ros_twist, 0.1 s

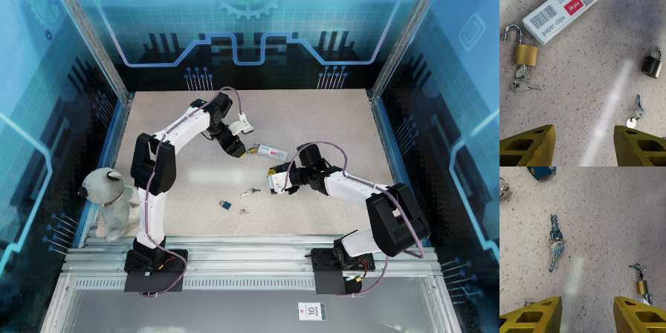R 259 -82 91, 26 73 -63, 79 21 57, 33. L 368 33 108, -7 -52 -85, -85 -42 32, 40. Camera -190 -7 946, 51 0 -86, -1 -100 -1

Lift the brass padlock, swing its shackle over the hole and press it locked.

right_twist: {linear: {x: 0.030, y: -0.028, z: 0.016}, angular: {x: 0.05, y: -0.29, z: 0.07}}
right_gripper: {position: 0.034}
left_twist: {linear: {x: 0.056, y: -0.037, z: -0.056}, angular: {x: 0.07, y: -0.27, z: -0.16}}
left_gripper: {position: 0.040}
